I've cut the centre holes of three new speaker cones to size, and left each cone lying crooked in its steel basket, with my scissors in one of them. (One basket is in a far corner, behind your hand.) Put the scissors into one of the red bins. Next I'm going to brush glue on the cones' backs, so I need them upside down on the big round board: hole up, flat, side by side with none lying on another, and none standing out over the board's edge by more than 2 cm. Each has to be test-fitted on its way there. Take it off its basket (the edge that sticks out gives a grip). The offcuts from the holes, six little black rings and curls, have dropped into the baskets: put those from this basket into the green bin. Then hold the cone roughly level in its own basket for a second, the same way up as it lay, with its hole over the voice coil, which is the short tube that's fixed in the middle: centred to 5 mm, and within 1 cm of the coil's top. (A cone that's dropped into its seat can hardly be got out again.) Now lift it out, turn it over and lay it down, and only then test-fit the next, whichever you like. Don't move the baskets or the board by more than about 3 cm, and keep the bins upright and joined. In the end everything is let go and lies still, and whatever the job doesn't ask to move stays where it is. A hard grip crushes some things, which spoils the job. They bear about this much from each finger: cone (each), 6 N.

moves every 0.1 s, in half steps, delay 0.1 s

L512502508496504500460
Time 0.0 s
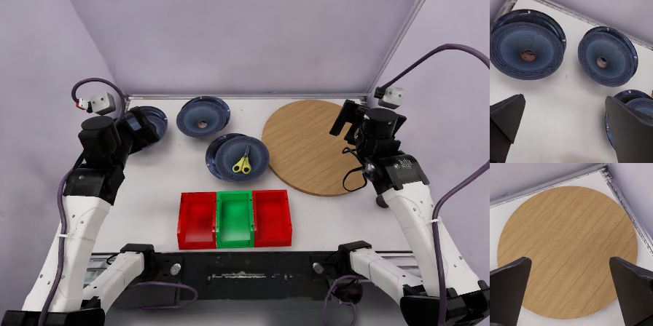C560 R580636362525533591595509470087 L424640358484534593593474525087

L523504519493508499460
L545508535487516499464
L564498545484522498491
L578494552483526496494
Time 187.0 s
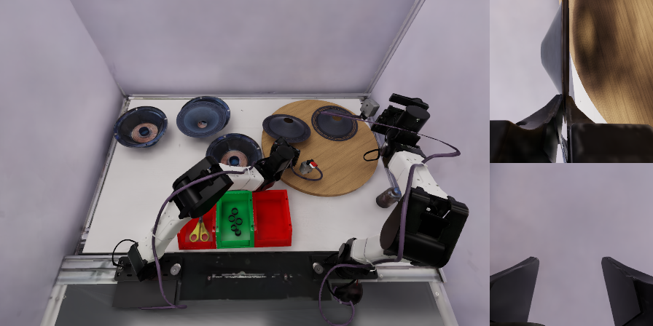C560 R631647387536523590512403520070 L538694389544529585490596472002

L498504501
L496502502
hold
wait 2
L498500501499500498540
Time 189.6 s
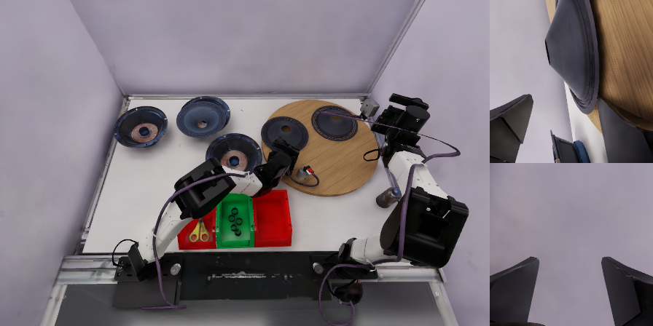C560 R631647387536523590512403520070 L534700384543532584487595470070

L501408452501508491489
L528368473502516484489
L541334483499522483491
L537358489500520485500
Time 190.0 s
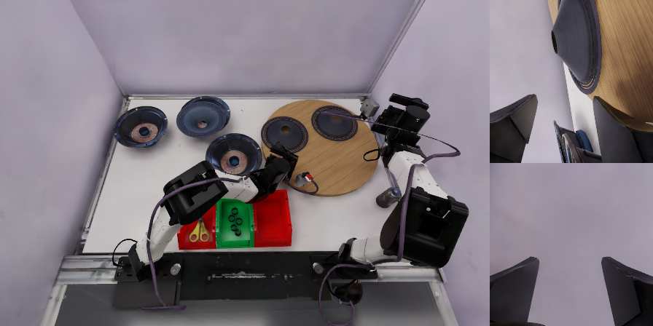C560 R631647387536523590512403520070 L534690378546532582488595470060

L547354489498526484500
L546358485496530486500
L544348480493536488500
L528322473496540484500
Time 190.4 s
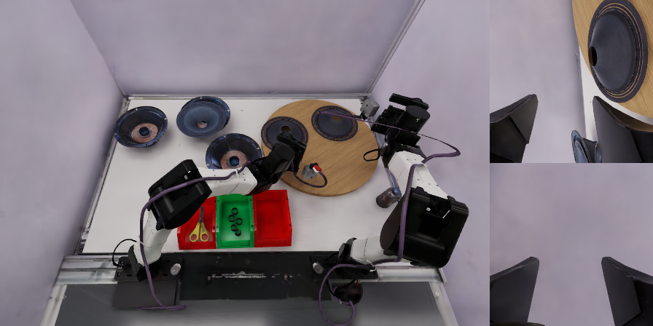C560 R631647387536523590512403520070 L541671376559531575490594469060

L512350478498530486500
L493352477498532486500
L457376479496532486500
L425386475496536486500
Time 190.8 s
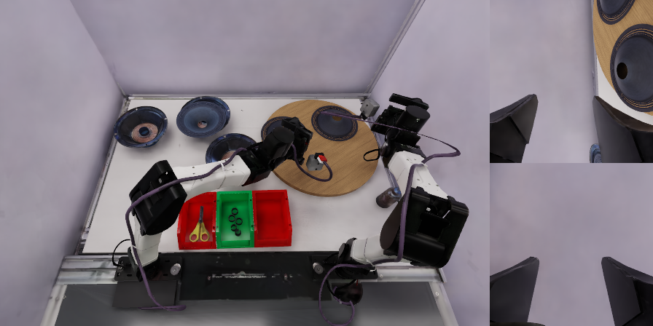C560 R631647387536523590512403520070 L540653374570528566492594468060

L402408474500532485500
L399440471504526488500
L413478467503524492500
L452498473504522494500
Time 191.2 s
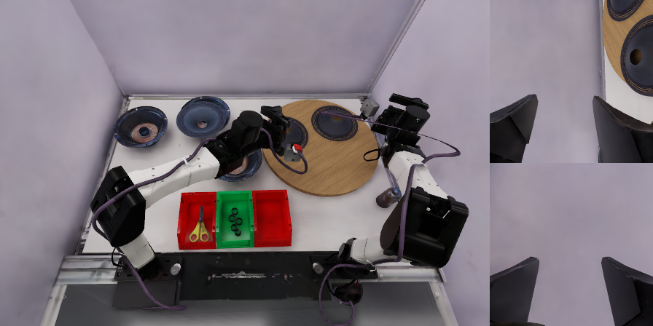C560 R631647387536523590512403520070 L524645372575525561495594467060

L451506477507518495500
L444498480510516492500
L428500478513514490500
L441482483515512489500
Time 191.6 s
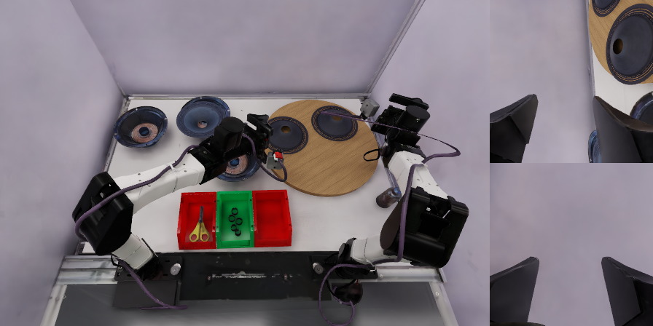C560 R631647387536523590512403520070 L515653370578528557493593464060

L445480488517510489500
L448488489517510489500
L431506490516510491500
L445500493514508492500
